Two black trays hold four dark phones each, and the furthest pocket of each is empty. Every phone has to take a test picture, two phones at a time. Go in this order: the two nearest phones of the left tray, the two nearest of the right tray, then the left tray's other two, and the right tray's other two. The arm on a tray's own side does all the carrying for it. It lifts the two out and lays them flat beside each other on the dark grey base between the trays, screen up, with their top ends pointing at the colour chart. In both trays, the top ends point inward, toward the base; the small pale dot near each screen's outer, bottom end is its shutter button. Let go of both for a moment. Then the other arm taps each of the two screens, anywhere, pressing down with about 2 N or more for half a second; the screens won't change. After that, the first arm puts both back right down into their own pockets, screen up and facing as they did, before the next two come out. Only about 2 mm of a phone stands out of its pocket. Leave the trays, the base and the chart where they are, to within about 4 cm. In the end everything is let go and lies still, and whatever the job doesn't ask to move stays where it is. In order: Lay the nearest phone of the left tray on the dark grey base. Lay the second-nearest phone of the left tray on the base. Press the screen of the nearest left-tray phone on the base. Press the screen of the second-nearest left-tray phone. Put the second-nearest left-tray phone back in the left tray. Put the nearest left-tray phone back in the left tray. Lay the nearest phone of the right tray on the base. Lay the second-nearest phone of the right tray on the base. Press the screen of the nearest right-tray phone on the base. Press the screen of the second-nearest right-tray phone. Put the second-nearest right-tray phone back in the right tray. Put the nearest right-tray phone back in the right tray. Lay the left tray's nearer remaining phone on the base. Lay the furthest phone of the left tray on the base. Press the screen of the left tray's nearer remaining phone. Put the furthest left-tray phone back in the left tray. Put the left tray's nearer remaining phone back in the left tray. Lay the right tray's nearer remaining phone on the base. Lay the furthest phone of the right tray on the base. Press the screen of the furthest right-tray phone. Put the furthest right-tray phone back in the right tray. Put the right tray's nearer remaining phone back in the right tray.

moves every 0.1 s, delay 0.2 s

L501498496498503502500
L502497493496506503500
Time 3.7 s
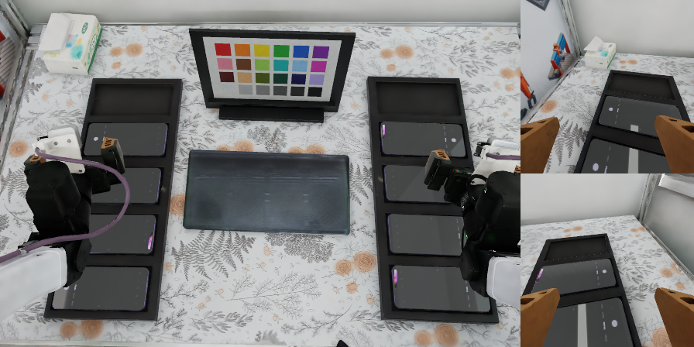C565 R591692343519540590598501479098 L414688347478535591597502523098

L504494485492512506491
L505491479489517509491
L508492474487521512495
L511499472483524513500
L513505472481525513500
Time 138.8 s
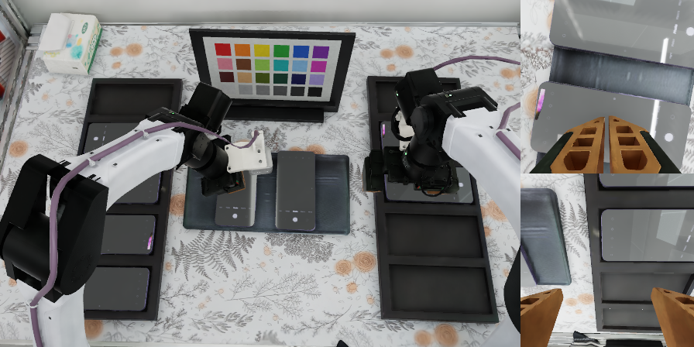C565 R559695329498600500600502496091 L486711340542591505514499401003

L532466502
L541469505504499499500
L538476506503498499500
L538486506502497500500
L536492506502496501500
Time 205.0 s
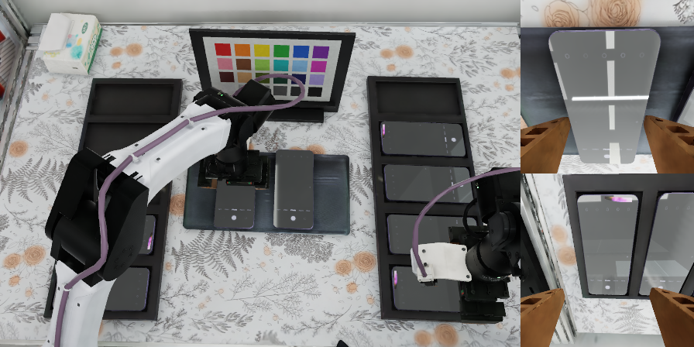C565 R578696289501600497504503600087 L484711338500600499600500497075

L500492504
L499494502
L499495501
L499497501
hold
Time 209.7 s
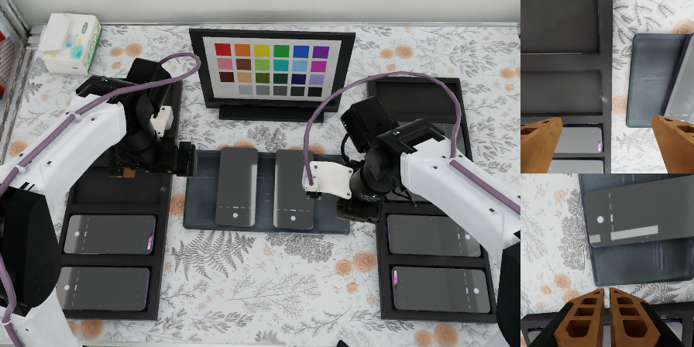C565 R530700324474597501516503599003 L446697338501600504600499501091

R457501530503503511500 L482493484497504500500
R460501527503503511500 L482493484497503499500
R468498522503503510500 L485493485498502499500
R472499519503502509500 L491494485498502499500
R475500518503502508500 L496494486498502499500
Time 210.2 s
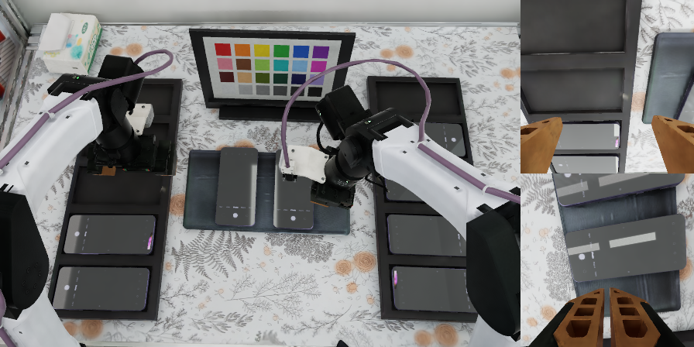C565 R521702331469595503520503598003 L439696338501600504600499499091

R476502516503501508500 L497495487498502499500
R478502515503501508500 L498495487
R479501515504501507500 L498495487
R479500515504500507500 L498495489
R479501514503500507500 L498497493
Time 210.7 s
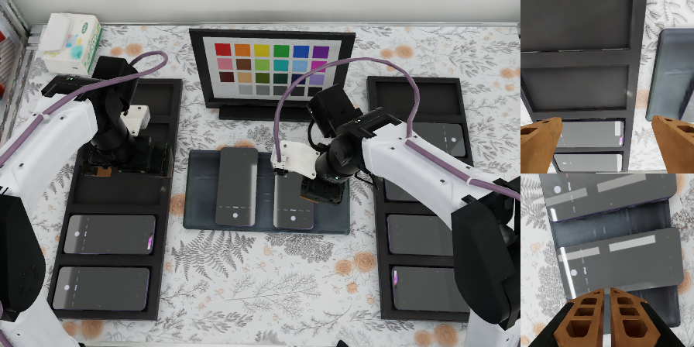C565 R517705334466594504522503598003 L439695336501600503600499497091

R479501514503500507500 L499500496
R481498513503500507500 L500502498
R483496512503500506500
R484494511503500506500
R484494510503500506500
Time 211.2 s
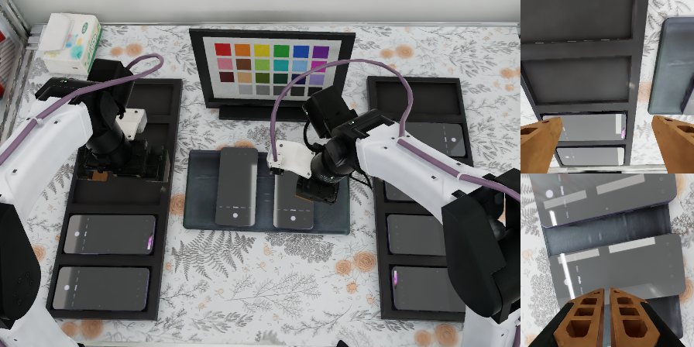C565 R516707335465594505522503597003 L438695335501600502600499497091

R485495509503500506500
R485495509503500506500
R487496508502499505500
R492497506502500503500
R496499503
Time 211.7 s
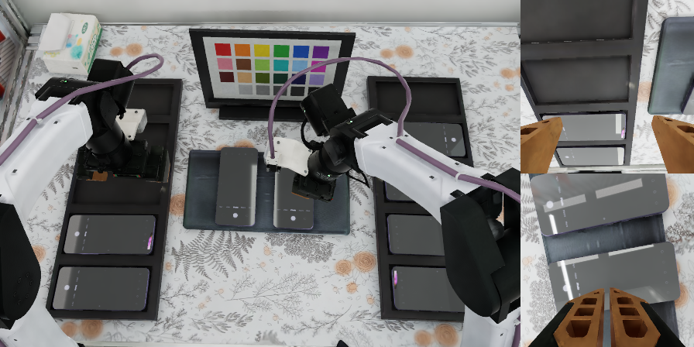C565 R513706337462592507522502598003 L438695335501600502600499497091

hold
hold
hold
R502501499
R501501499
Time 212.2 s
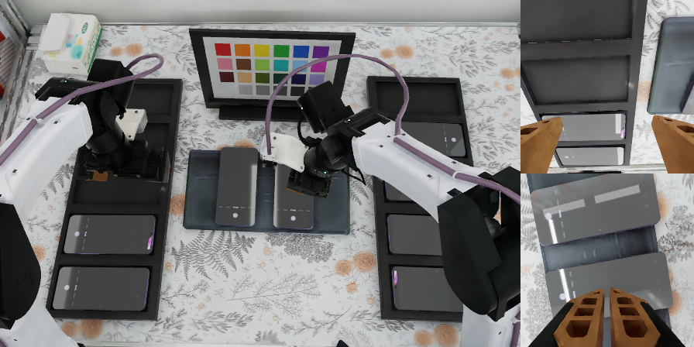C565 R511705338460591508522501598003 L438695335501600502600499497091

R501501499
R502501499
R502501499
R501501499
R501501499
R502501499
hold
R501501499
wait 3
R502506501
R502510502
R502512503
R502514503
R502515502
R502514502
R501513502
R501512503
R501511502
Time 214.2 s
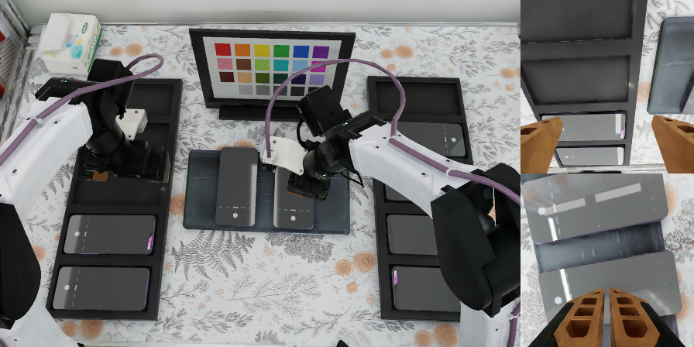C565 R511709338461592507522502598003 L438695335501600502600499497091

R501510502
R501508502
R502507502
R502506502
R502506501
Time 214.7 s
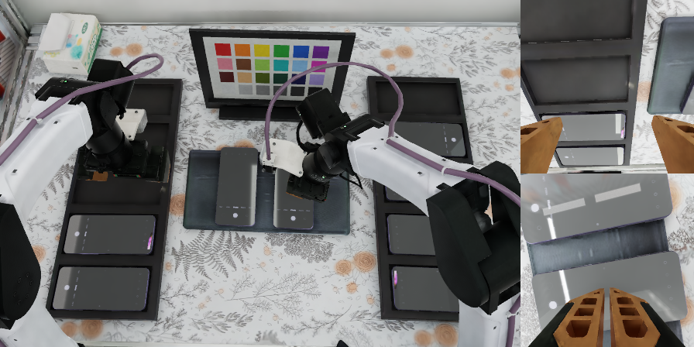C565 R511711338460592508522502598003 L438695335501600502600499497091

R502506501
R502505501
R501504500
R501504500
R501504500
R501504500
R501504500
R501504500
R501491500
R501478500
R493473500
R484467501
R470468503
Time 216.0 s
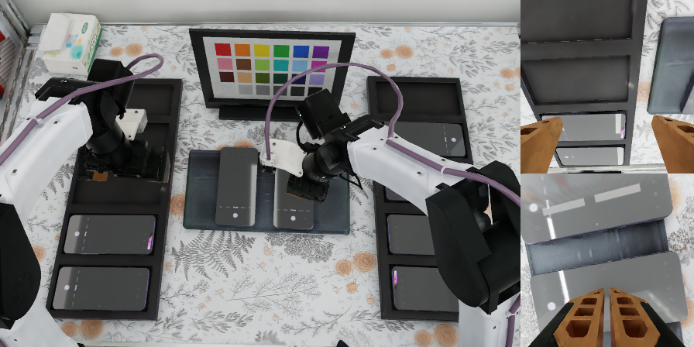C565 R511710338461592507522502598003 L438695335501600502600499497091

R460474501
R463484498
R465494496496502497500
R469497498496504497500
R469496500498504498500
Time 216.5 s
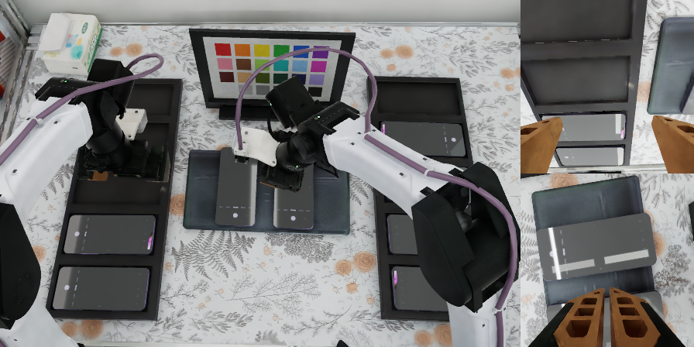C565 R497704340458590508519500598003 L438695335501600502600499497091

R474499500499504498500
R480500500499503498500
R486502502499503498500
R491500502500503498500
R495499502500503499500
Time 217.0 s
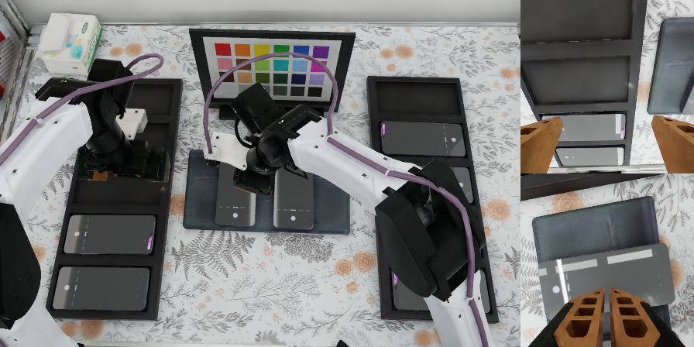C565 R486709340459591506519502598003 L438695335501600502600499497091

R496496502
R496497503
R496499503
R496501503
R497502502
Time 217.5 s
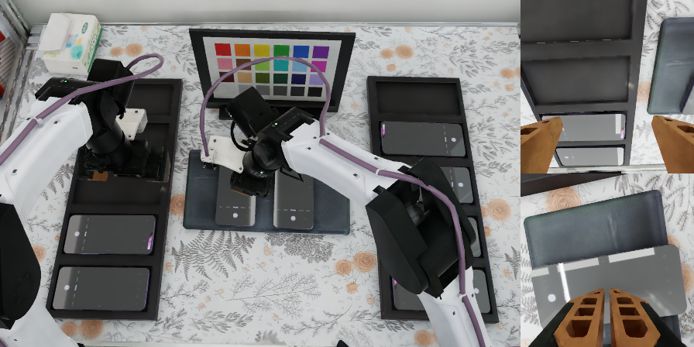C565 R486711340460592506520503598003 L438695335501600502600499497091

R497503502
R497505502
R497505502
R497504502
R497504502
R497504502
R497505502
R497504502
R497504502
R497505502
R497504502
R497505502
R497504502
R497505502
R497491502
R497476502
R508471502501501498500
R518466502501501497500
R533467502502500495540
R543465502502499494540
R552461503504498494540
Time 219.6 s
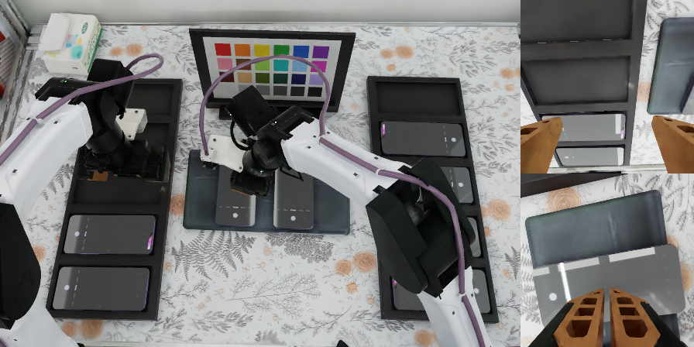C565 R487710340462593504520504598020 L438695335501600502600499497091

R541463501504498495540
R541467498503497495537
R542471497503496494518
R550474495502496493505
R541474496502497494500
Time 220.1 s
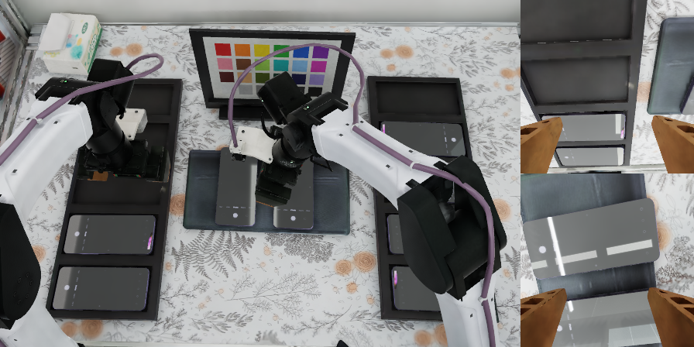C565 R502706341467594505519502598087 L438695335501600502600499497091

R542473497503497494500
R543474496503496493500
R550475494502496492500
R541475496502497494500
R542476495502497494500 L507501501
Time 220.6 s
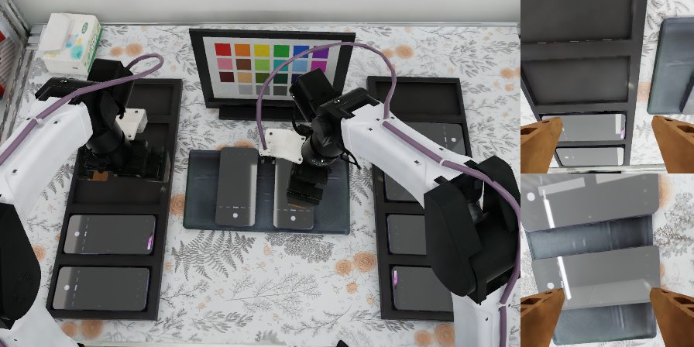C565 R518705341474596504516501599087 L438695335501600502600499497091

R543477493502496493500 L514503502
R549477492501495492500 L520505502
R541477494501497493500 L518504503
R541477494502496493500 L528504505501500500506
R542478491501496493500 L536503507501499500506
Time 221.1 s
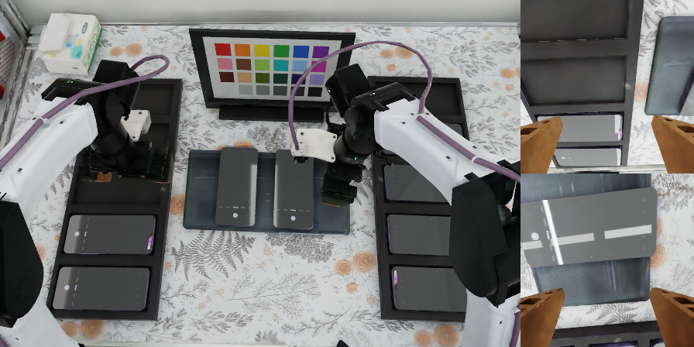C565 R533705342480598504515499599087 L441696334501600501600499496091

R548479490501495492500 L545503509
R541478492501497493500 L537502508
R542479491501496493500 L536501507
R542480490500495493500 L538501507502497500500
R547481489500495492500 L545501508
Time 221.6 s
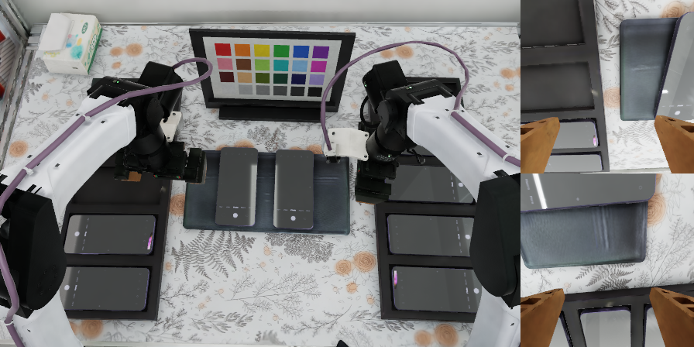C565 R547705343486599504512498599087 L454698336501600501600499496097

R541480490500497493500 L537501504
R541481490500496492500 L536501504
R541482489500495492500 L536501503500497502500
R546483489500495492500 L541501504
R540482489500496493500 L534502498498499502500
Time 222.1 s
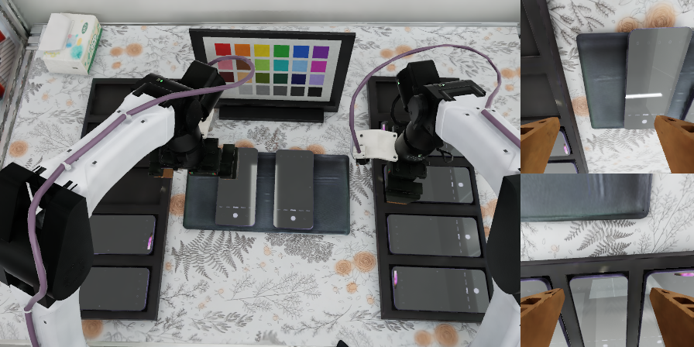C565 R561705343492600504508497600087 L470699339503600504600497497097

R534483490500496493500 L526506494497498503500
R527483491501496494500 L518508494496498503500
R525484491501497494500 L516509495497498503500
R519488492501498495500 L511512493497499503500
R513490495502498496500 L506513492497500503500
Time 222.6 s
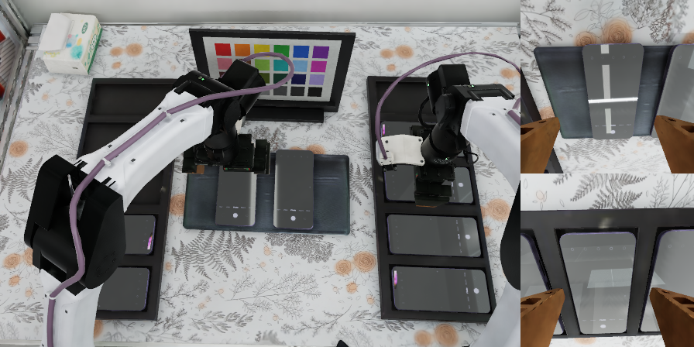C565 R573707341497600501505499600087 L483701341504600505600496497097

R507491497503498497500 L502513494498500503500
R505491499503499498500 L501514495498500503500
R505491500503500498500 L501515495
R505491500503500498500 L501516495
R505494499502500498500 L500517495
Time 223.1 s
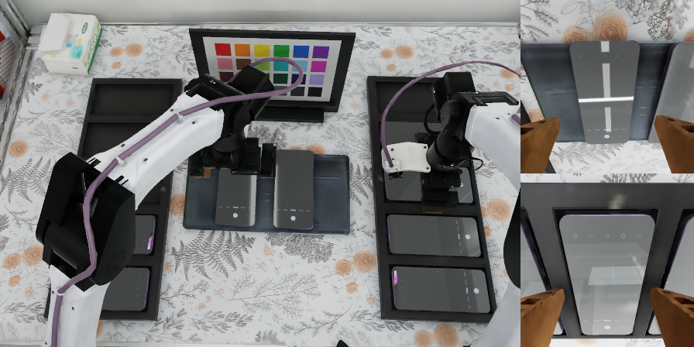C565 R575710340499600501504499600087 L484703340503600503600497498097

R505494498 L500517494
R505492499 L500515494
R505491498 L500512495
R505491498 L501510495
R505491498 L500509495
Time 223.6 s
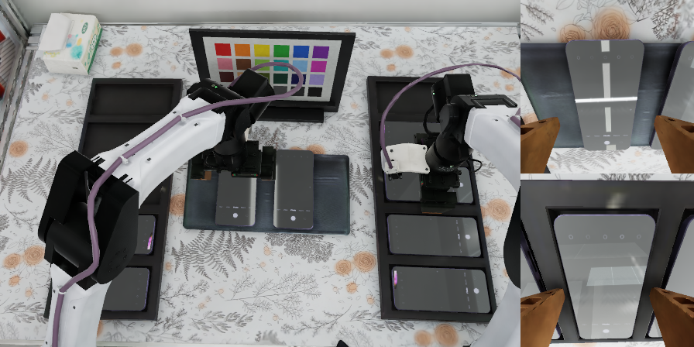C565 R575711340499600502504498600087 L484706340503600503600497498097

R505491498 L500509495
R505492498 L500509494
R504492498 L500508495
R504492499 L500506496
R502492500 L499502499
R500494499 L498500500
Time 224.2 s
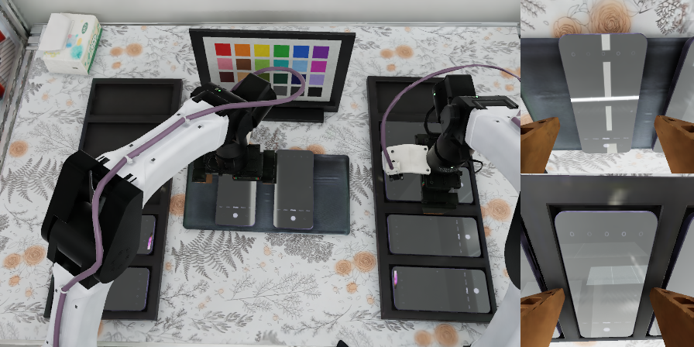C565 R576711340500600503504497600087 L485708339502600502600498497097

R499495499 L498499501
R499497498
R499499498
R499499498
hold
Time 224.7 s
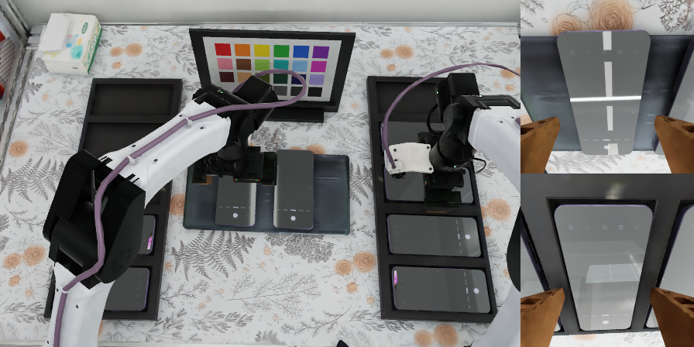C565 R576709340501600504504496600087 L484709339500600502600500497097

hold
R499499501
R499499502
R499499502
R499499502
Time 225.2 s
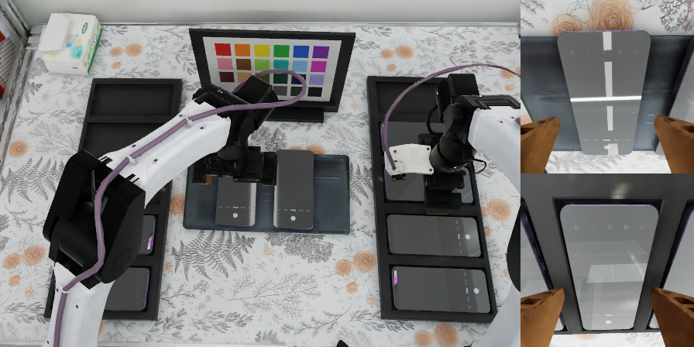C565 R576709339501600503504497600087 L484709339500600502600500497097

R499499502
R499499502
R499499502
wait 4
L500502500
L500505500
L500507500499500500500
L500510500
L499513500498499501500
L499515500
L499514500
L500510500
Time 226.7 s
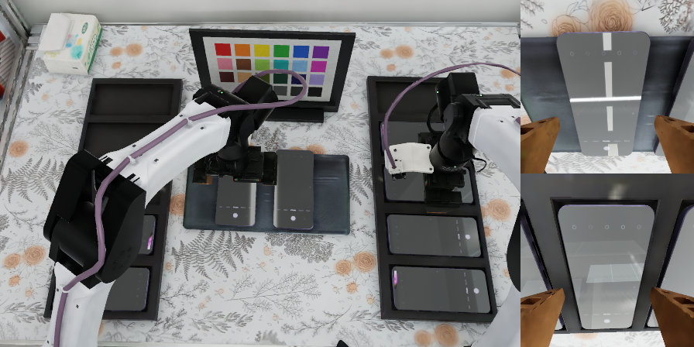C565 R576709339501600503504497600088 L484710339500600501600500497097

L500507500
L500506500
L500506500
L500506500
L500506500
L499506499
L500504499
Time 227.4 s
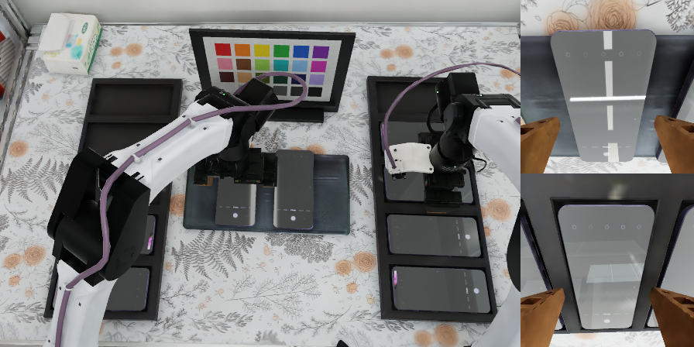C565 R576709339501600503504497600088 L484711339500600501600500498097

L500502499
hold
hold
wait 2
L500500499500500500466
L500500499500500500466
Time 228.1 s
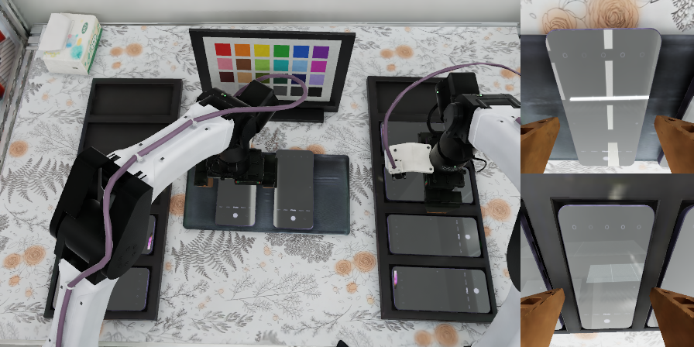C565 R576709339501600503504497600088 L484712339500600501600500498097

L500500499500500500482
L500500500500500500489
L500500500500500500489
L500500500500500500489
L501489502502500498490
L503478504504500497490
L504469505506500496490
L505460506509501494490
L499455507508504494490
L493452507508508495490
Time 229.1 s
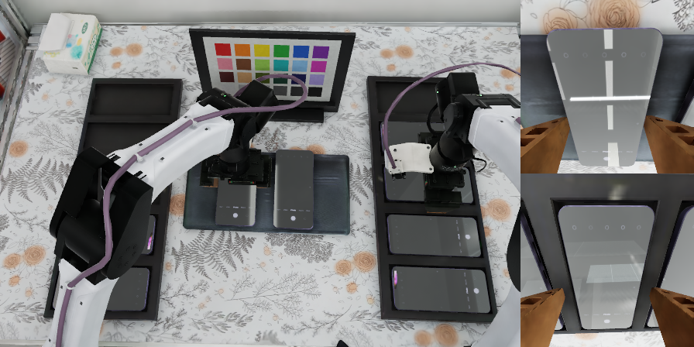C565 R576709339500600503504497600088 L484712339499600501600501498075

L483454508507516496490
L471459507505522498490
L462464506503527499490
L460467505503530500490
L463470504503532500490
